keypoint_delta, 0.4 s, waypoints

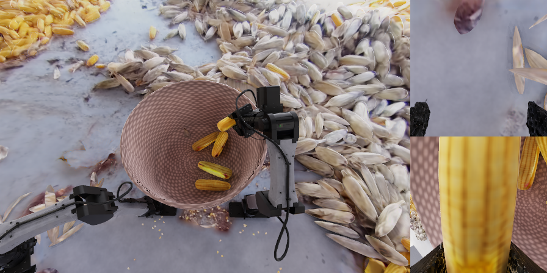R 90 546 389, -49 69 53, 37 71 -59, 42. L -611 712 -56, -25 96 -14, -48 1 88, 78. Camera 954, -2 86 51, 100 2 0

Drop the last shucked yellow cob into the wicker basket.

R491492505512514488480456541 L500500500502500497498500505
